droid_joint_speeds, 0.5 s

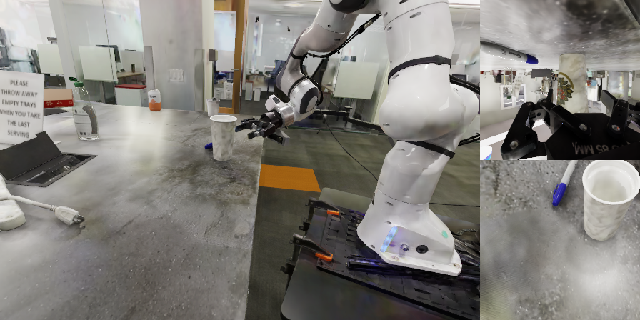R joints -34 25 -13 -124 75 92 -152, 498 -166 85, 54 80 -26, -83 56 1, 89. Camera 148 643 358, 36 -84 -39, -91 -42 5

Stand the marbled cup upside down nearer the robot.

[-0.03, 0.00, 0.03, 0.00, -0.01, 0.01, 0.00, 0.00]
